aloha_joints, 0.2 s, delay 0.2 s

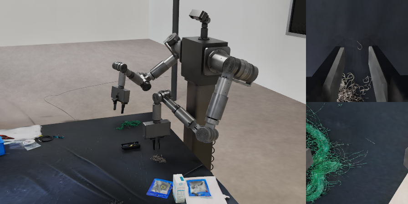R joints 140 -77 -110 -85 30 118 1, 496 -264 90, 17 7 -98, 38 -93 0, 80. L joints -112 -83 147 -111 -24 115 25, 399 231 32, 1 0 -100, -100 -1 -1, 19. Camera 946 1677 872, -32 -88 -34, -94 34 0
[-1.959, -1.444, 2.558, -1.933, -0.425, 2.012, 0.434, 0.24, 2.447, -1.349, -1.911, -1.488, 0.517, 2.061, 0.009, 1.00]

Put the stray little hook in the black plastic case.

[-1.934, -1.451, 2.549, -1.919, -0.402, 1.998, 0.451, 0.24, 2.448, -1.353, -1.917, -1.487, 0.515, 2.060, 0.008, 1.00]
